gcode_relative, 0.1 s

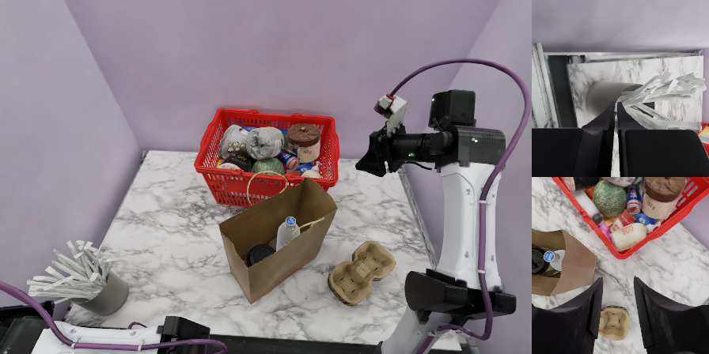R 413 -245 376, 56 63 -54, 74 -67 -1, 40. L 91 488 183, 49 64 -59, 81 -9 57, 3. Camera -42 -24 833, 64 3 -76, 5 -100 1

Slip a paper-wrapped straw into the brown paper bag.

T1 G91 G1 X0.0 Y0.0 Z0.0 A0.0 B0.0 C0.0 S39.9
T2 G91 G1 X0.5 Y-0.2 Z-0.1 A0.0 B0.0 C0.0 S0.0
